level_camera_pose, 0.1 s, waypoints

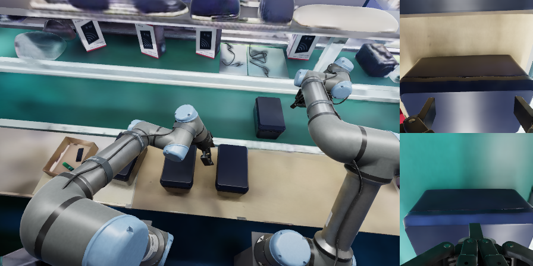R 530 857 782, -37 93 3, -10 -1 -99, 0. L 73 851 465, 37 93 -4, 10 0 99, 88. Camera 1022, 1 82 57, 100 -2 0
R632714446463593503490499401000 L518713366537593496510500599088

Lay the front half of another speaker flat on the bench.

R632714446462592504489500401000 L517714364537593496511500599088
